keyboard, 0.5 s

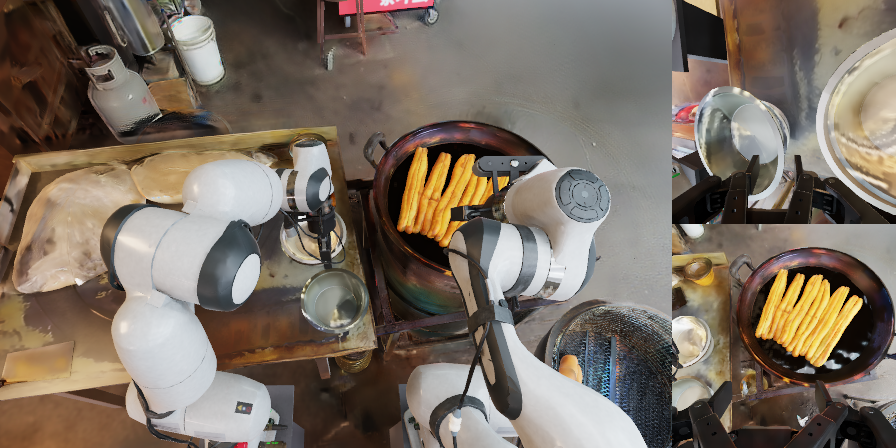R 287 714 445, -2 88 48, 100 2 0, 90. L -48 1002 484, 9 90 -42, -6 42 90, 42. Camera 1162, -2 86 52, 100 2 0

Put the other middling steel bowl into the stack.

L> a1
